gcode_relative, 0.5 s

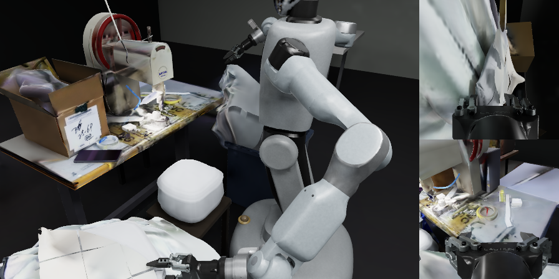R 418 -422 212, 73 36 -59, 42 -91 -3, 101. L 192 701 -15, 95 25 -18, 17 5 98, 55. Camera -131 1107 658, 33 -80 -50, -92 -38 0

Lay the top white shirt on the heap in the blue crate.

T2 G91 G1 X-44.3 Y-12.1 Z8.1 A0.2 B0.0 C0.2 S68.2
